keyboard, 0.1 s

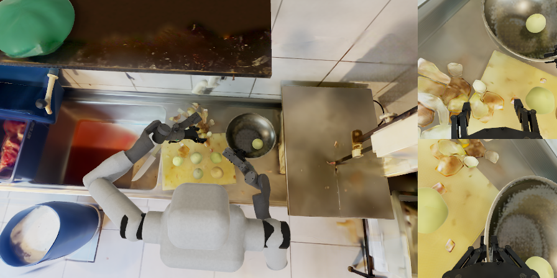R 131 1213 323, -27 66 70, 63 -43 65, 7. L -39 1171 400, 66 71 23, 51 -20 -84, 68. Camera 1550, 0 95 31, 100 0 0

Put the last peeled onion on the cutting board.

R> x7 L> d22 r1 w15 j1
